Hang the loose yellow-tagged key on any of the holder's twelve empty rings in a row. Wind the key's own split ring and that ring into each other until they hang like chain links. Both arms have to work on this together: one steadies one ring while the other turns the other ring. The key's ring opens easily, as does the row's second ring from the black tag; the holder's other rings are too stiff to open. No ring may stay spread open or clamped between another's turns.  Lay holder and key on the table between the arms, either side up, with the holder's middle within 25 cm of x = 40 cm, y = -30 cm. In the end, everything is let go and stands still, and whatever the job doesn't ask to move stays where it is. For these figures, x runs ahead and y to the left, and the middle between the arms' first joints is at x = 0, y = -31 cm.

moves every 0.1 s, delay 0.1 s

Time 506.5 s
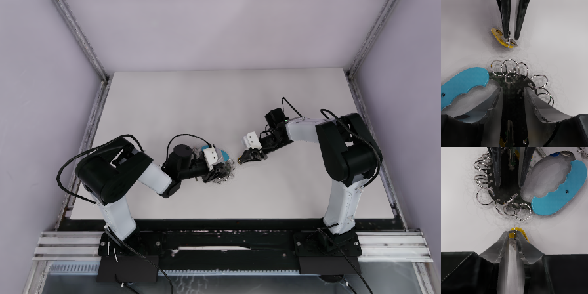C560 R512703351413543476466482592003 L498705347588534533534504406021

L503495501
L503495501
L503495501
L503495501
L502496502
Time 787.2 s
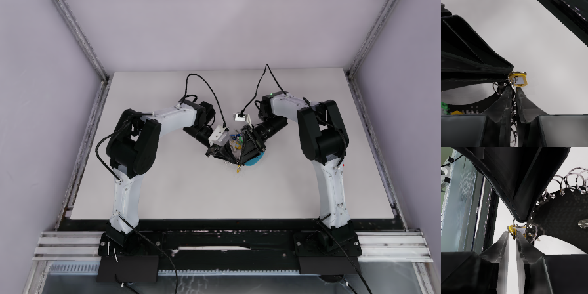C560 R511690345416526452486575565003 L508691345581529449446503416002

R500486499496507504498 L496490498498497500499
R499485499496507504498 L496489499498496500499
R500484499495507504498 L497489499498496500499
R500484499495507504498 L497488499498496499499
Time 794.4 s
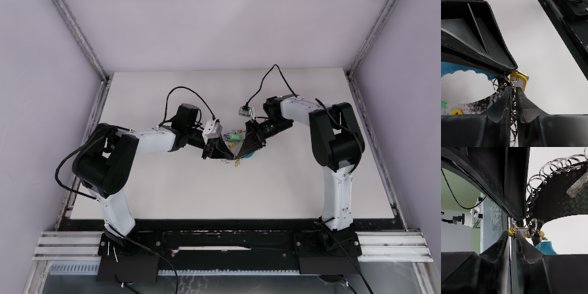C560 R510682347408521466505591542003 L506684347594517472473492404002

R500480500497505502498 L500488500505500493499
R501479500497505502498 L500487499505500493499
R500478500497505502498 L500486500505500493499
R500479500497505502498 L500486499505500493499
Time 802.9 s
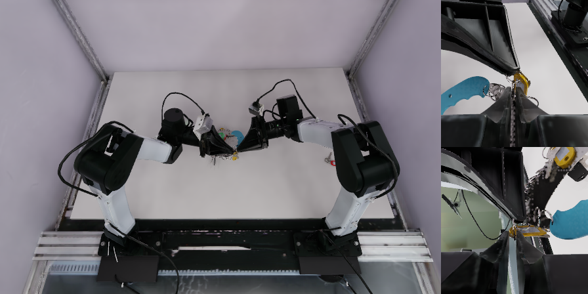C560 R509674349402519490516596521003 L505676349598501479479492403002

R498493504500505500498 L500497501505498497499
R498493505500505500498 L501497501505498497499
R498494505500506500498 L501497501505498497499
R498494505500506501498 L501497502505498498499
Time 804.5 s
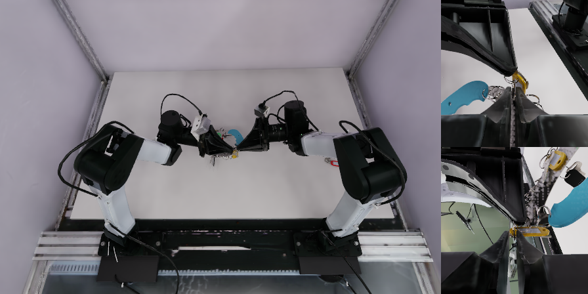C560 R509671349401514501514598513003 L505674348598498479479497402002

R498496506500507502498 L501499505499497500499
R498496507500507502498 L501499505499497500499
R498496505499505502498 L500498505499497499499
R499497504499505502498 L500498505
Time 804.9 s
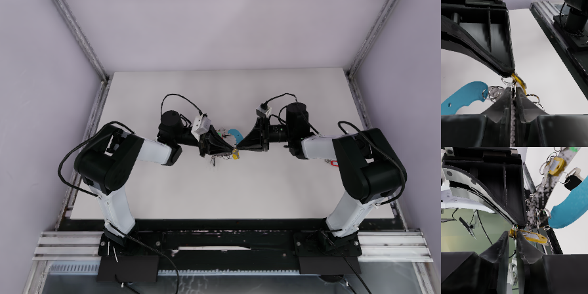C560 R509671350401512507513598511003 L505673348598498480480497402002

R499498503499505503498 L500499504
R499499502498505503498 L499500503
R499500503498504503498 L499500503
R499500503497504503498 L499501504
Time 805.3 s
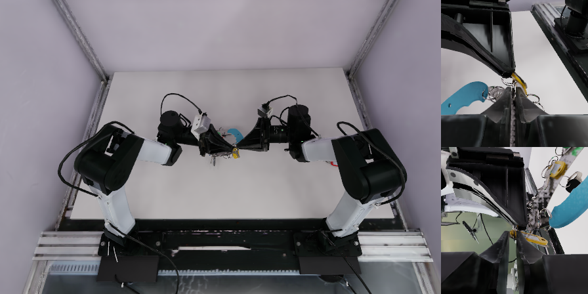C560 R509670350401510510511599511003 L505672349598497481481497402002

R499501503497504503498 L499501504499498500499
R499502503497504503498 L499502503
R499502503497504503498 L499502504
R498502504497503503498 L499502504
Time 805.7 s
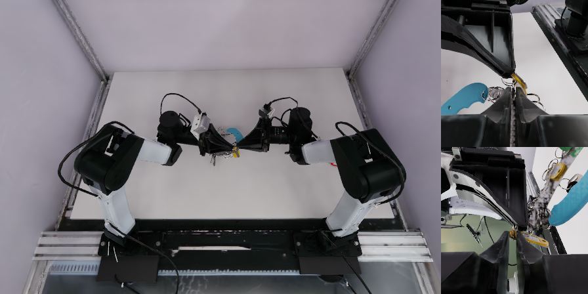C560 R509669350401507513509599509003 L505672349598496481481498402002

R498502504497503503498 L499502503
R498502503497503504498 L499501503499498500499
R499501502497503504498 L499501503
R498501502497503504498 L499501502
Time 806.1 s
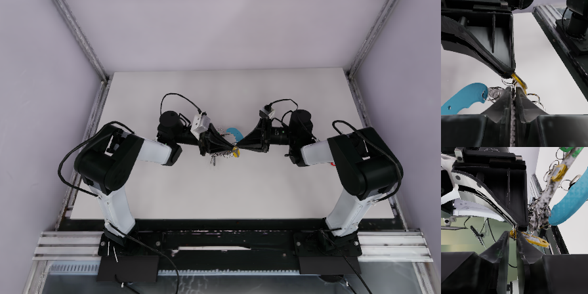C560 R509669350401504514506600507003 L505672349598496482482497402002

R498501502497503504498 L499500502
R498501503497503504498
R498500502497503504498 L500500501500498499499
R498500502498503503498
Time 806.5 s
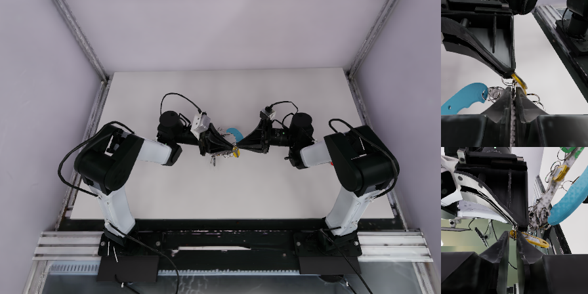C560 R509669350401502516503600505003 L505672349598496482482497402002

R498500502498503503498
R498501502
R498502501
R498502501
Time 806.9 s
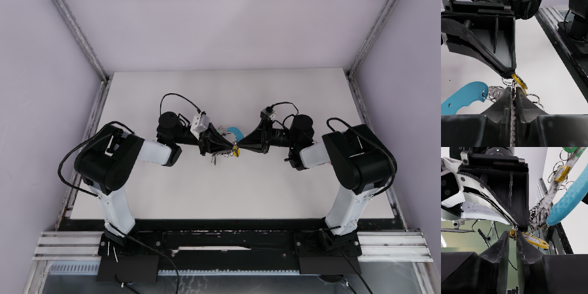C560 R509669351401500517501600504003 L505671350599495484484497401002

R498501501
R498501501
R498500501
R498501501
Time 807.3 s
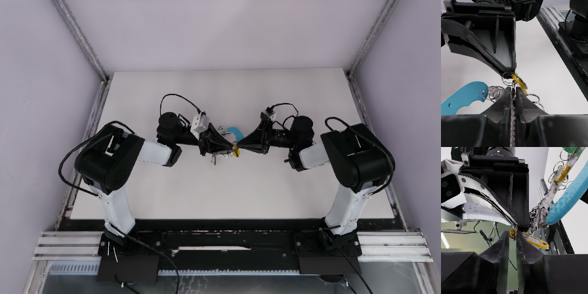C560 R509669351402500518500600503003 L505672350599495484484497401002

R498501501
hold
hold
hold
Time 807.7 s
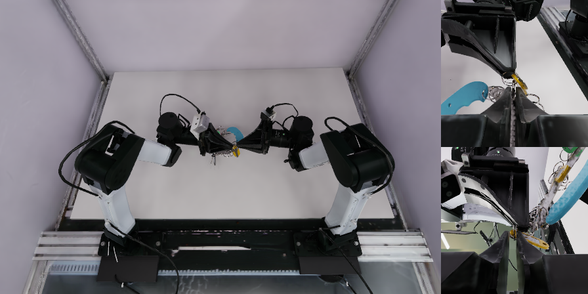C560 R509669351402500518500600503003 L505672350599495485484497401002

hold
hold
R500500500500502499498
R501500500500505500498 L500499500
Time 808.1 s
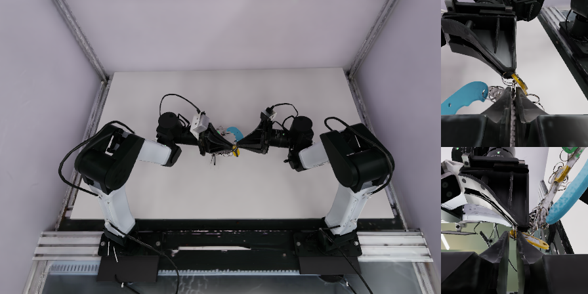C560 R509669351402500519500600503003 L505672350599495485485497401002

R501500500499508500498
R502499499499510500498 L500498500
R502496499499510500498 L500496500
R502494500500511500498 L500494500
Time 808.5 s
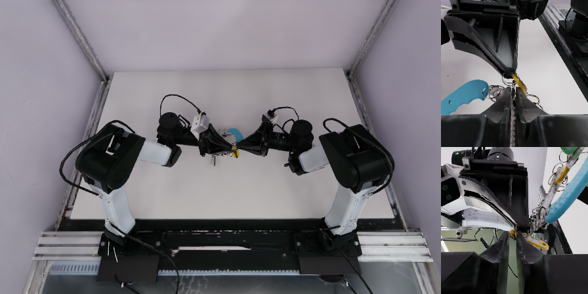C560 R509671351404501526501600501003 L505673350599496485485494401002

R502494500500511500498 L500493500
R502494500499511501498 L500493500
R502494501499511501498 L500493500
R502494501500511501498 L500493501
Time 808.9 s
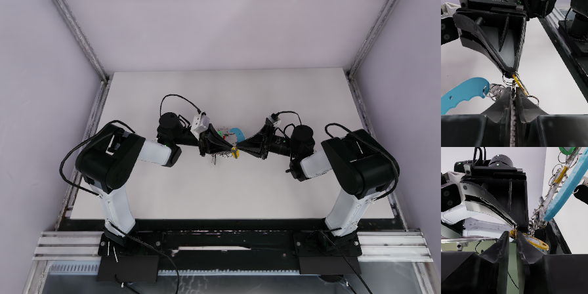C560 R509671351406501535501600499003 L505673350599496485485494401002

R502493501500511501498 L500493501
R502493501500511501498 L500493501
R502493502500511501498 L500493501
R502493502501511501498 L500493501
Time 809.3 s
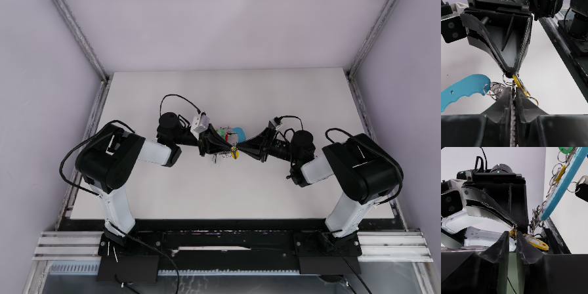C560 R509671350410502543501600497003 L505673350599496484484494401002

R502493502501511502498 L501493501
R503493502501511502498 L501493501502499499499
R503493502501510502498 L501493501
R503494502501510501498 L501494501
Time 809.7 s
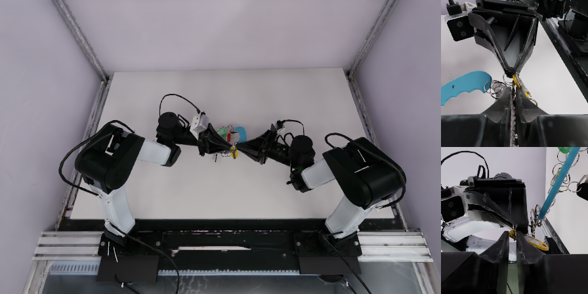C560 R509671350414502551500600495003 L504673350599496485484495401002

R503495502500510501498 L501496501
R503498502499511500498 L501498501
R503499502499511500498
R503499502499511500498 L501499501
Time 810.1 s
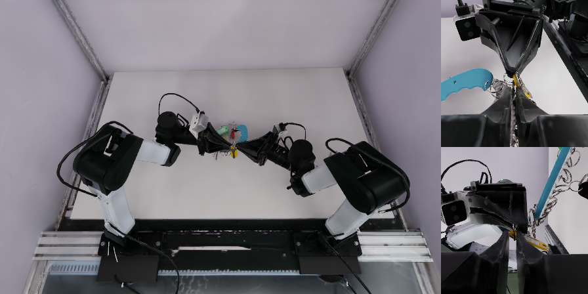C560 R509670350418501558498600495003 L504672350599496485485496401002

R502499503499511501498 L501499501
R503499503499511501498 L501499501
R503499503499510501498 L501498501
R503498502500510500498 L502498500
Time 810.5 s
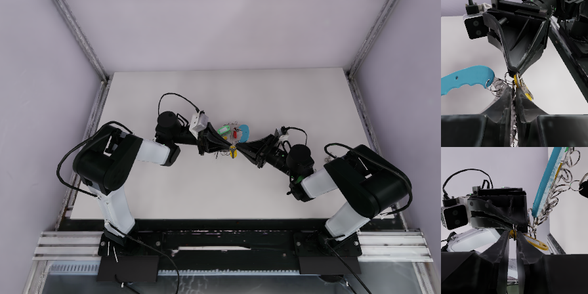C560 R509670350424501565497600494003 L504672350599496486485495401002

R503498502500508500498 L502498500
R502498503501506500498 L502498500
R502499503500504500498 L501499499
R502499502 L501499499
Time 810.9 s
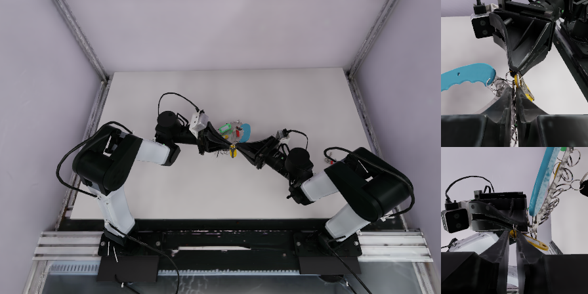C560 R509669350428501569496600494003 L504671351599496486486495401002

R502500501 L501500498
L501500498
L501500498
L501500498
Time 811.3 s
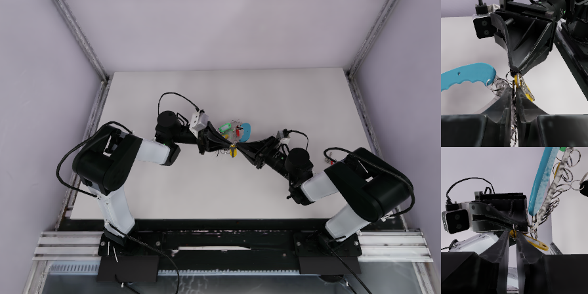C560 R510669350428501570495600494003 L504671351599496487486495401002

L500501498
L500501498
L500501498
L500501498
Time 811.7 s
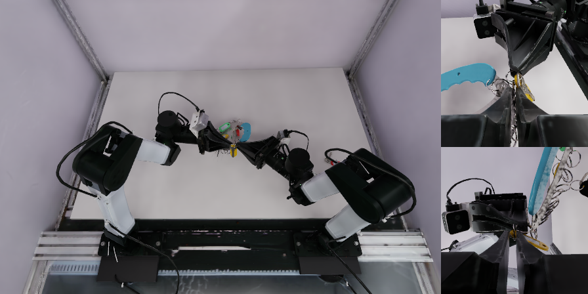C560 R510669350429501570495600494003 L504671351599496486486496401002

L500501498
L500501498
L500501498
L500501498
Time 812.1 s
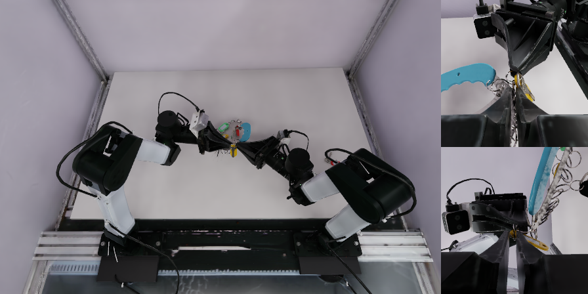C560 R510669350429501570495600494003 L504671351599496486486496401002

L500501498
L500501498
L500501498
L500501498
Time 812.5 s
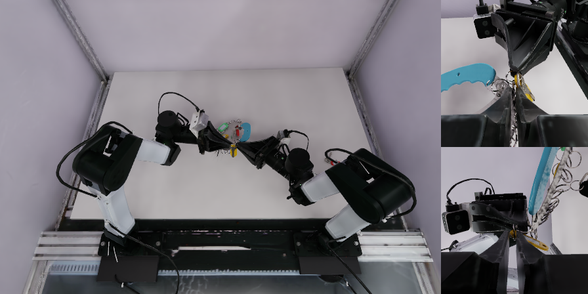C560 R510669350429501570495600494003 L504671351599496486486496401002

L500501498
L500501498
L500501498
L500501498
L500501498
R500500500500501499498 L500501498
R501500501500503500498 L500501498
R502500501500505500498
R502500502500507500498
R503500502499508500498
R503500503499508500498
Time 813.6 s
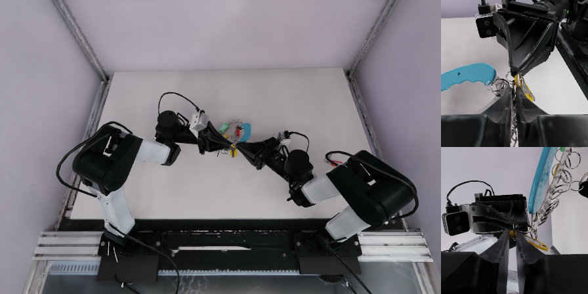C560 R510669350431501573496600494003 L505671351599496486486496401002

R503500503499508501498
R504500504499508501498
R504500504499508501498
R504500504499509501498
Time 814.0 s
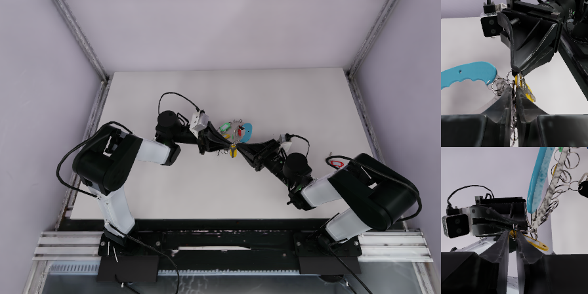C560 R510669349435502576496600494003 L505671351599496486486496401002

R504500504499509501498
R504500505499509502498
R505500506499509502498
R504499505498508502498
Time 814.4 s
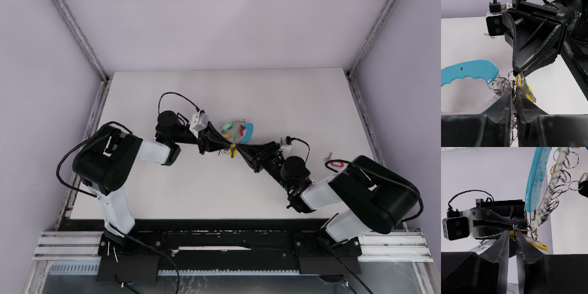C560 R510669349441502580495600494003 L505671351599496486486496401002

R504499505498508502498
R504499505498509502498
R505499506498509502498
R505499506498509502498
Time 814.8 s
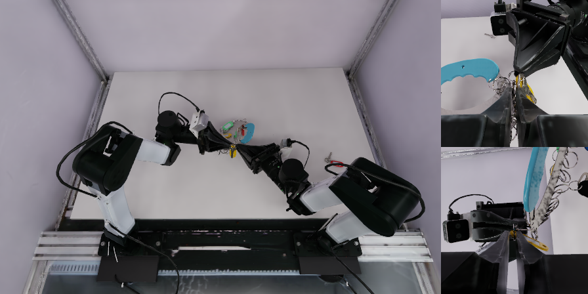C560 R510669348444502583495600494003 L505671351599496486486496401002

R505499506499507502498
R505499507499506503498
R504499505499504502498 L499501502
R503499505499503502498 L498501503
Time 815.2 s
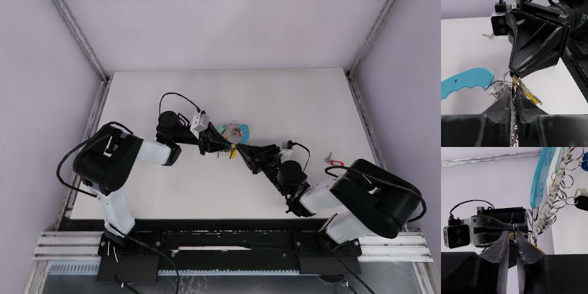C560 R510669349448503585495600494003 L505671350599496484484497401002

R503499505499503502498 L498501503
R502500505 L498501503
R502500504 L498501502
R502500504 L498501502
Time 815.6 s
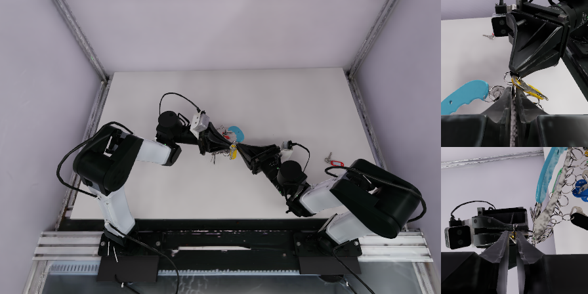C560 R510669349448503586493600493003 L505671350599495485484497401002

R502500504 L498501502
R502500504 L498502502
R502500504 L498501502
R502500504 L498502502
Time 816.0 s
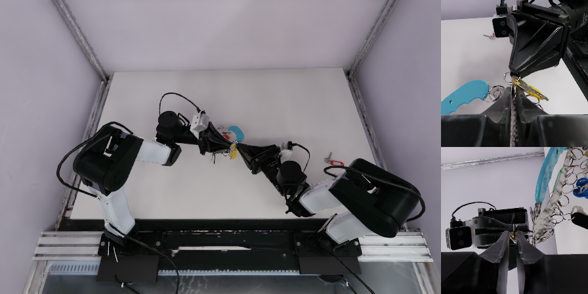C560 R510669349449502586492599493003 L505671350599495485485497401002

R502500503 L498501501
R502500503500503499498 L498501501
R502500503500505499498 L498501501
R502500502500507499498 L498502501
R502500502500508499498 L498501501
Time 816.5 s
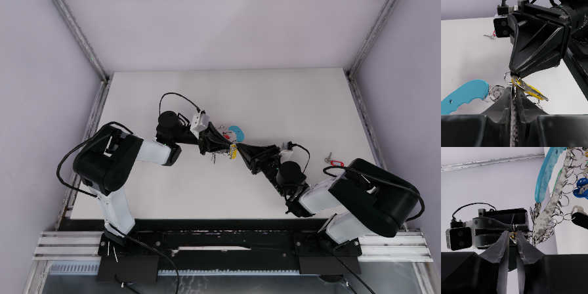C560 R510669349451502587492599493003 L505671350599495485485497401002

R502500502500509499498 L498501501
R502500502499509500498 L498502501
R502500503499509500498 L498501501
R501500503499508500498 L498501501
